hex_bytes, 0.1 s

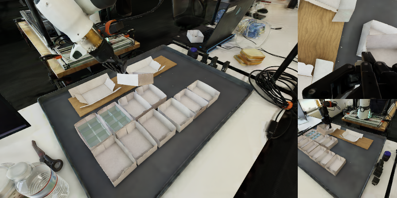R -96 362 496, 50 85 17, 77 -33 -55, 2. Camera 469, 0 72 70, 100 -1 0

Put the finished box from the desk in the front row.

8F98758D784A8A18CCFF5
